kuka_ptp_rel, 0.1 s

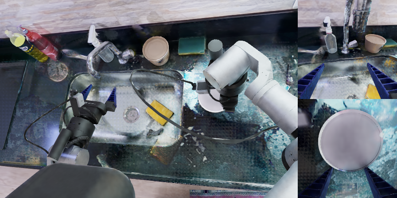R joints -65 -54 55 -85 -73 87 -132, 427 -238 165, 0 3 -100, 100 -8 0, 75. L joints 12 10 1 -133 17 39 94, 439 223 263, 96 -14 -26, -13 -99 3, 103. Camera 150 -200 1005, 30 29 -91, 9 -96 -27

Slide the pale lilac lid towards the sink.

R: PTP_REL {A1 -0.65, A2 1.30, A3 0.30, A4 0.15, A5 0.35, A6 0.40, A7 1.19}
R: GRIP(73.6)
